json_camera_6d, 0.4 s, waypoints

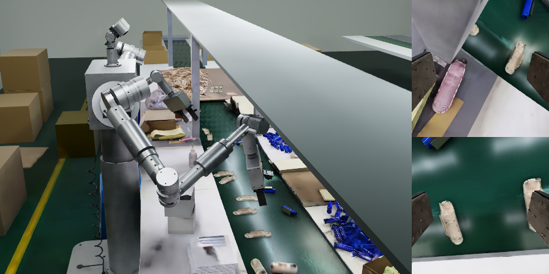R 196 203 1556, 25 86 45, -4 47 -88, 78. L -79 -95 2321, 59 74 34, 59 -10 -80, 78. Camera 842, 0 -94 -34
{"right": {"position": [0.196, 0.203, 1.556], "rotation": [0.967, -0.201, -0.155, -0.043, 0.474, -0.880], "gripper": 0.078}, "left": {"position": [-0.079, -0.095, 2.321], "rotation": [0.553, -0.670, 0.495, 0.591, -0.103, -0.800], "gripper": 0.078}}

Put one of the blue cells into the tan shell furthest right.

{"right": {"position": [0.254, 0.228, 1.606], "rotation": [0.872, 0.021, -0.489, -0.455, 0.404, -0.794], "gripper": 0.078}, "left": {"position": [-0.079, -0.095, 2.322], "rotation": [0.553, -0.671, 0.495, 0.591, -0.104, -0.800], "gripper": 0.078}}
